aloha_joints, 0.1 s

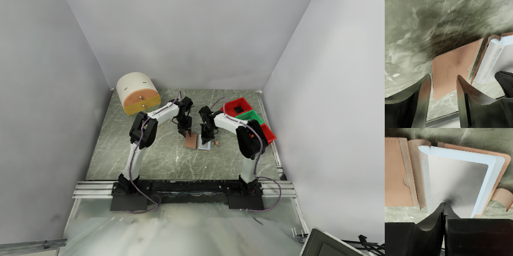R joints 31 109 72 -45 -7 33, 275 -92 33, 7 19 -98, -4 -98 -19, 0. L joints -35 130 104 -57 14 -33, 325 6 39, -4 -30 -95, -3 -95 30, 28. Camera -188 9 956, 52 -3 -85, -1 -100 3
[-0.607, 2.275, 1.821, -0.998, 0.251, -0.569, 0.32, 0.545, 1.911, 1.263, -0.780, -0.123, 0.579, 0.00]

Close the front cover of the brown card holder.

[-0.612, 2.235, 1.809, -0.933, 0.372, -0.584, 0.30, 0.553, 1.926, 1.249, -0.755, -0.096, 0.583, 0.00]
